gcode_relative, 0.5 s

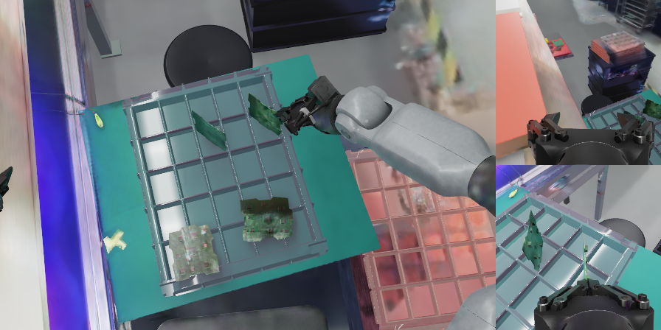R 644 -122 121, 42 43 -80, 72 -69 0, 4. L 414 333 532, 78 -22 -59, -27 -96 0, 89. Camera 124 -6 1216, 35 -3 -94, -10 -100 0

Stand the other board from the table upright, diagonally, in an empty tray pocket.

T1 G91 G1 X-0.5 Y0.6 Z-9.7 A0.0 B0.0 C0.0 S0.3
